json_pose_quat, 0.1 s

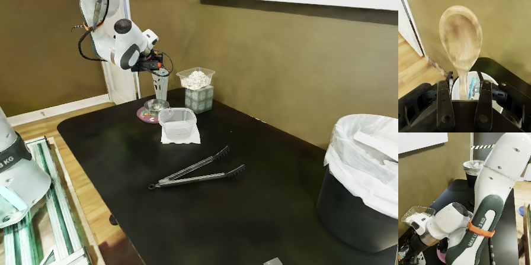R 657 491 202, 63 48 -61, 68 -72 14, 45. Camera 120 -488 500, 56 61 -56, 76 -65 6
{"arm": {"position": [0.657, 0.491, 0.202], "rotation": [0.105, -0.822, -0.362, -0.428], "gripper": 0.045}}

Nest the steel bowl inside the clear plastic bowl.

{"arm": {"position": [0.656, 0.489, 0.202], "rotation": [0.106, -0.822, -0.362, -0.426]}}
